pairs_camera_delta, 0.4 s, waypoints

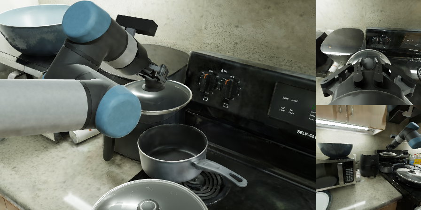R -10 -69 851, 41 26 87, 84 25 -47, 38. Camera 700, 0 -88 -48

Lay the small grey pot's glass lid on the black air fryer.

position x=-26 y=-46 z=-1 rotation rx=+0.1 ry=+0.0 rz=+0.0 grip=-38
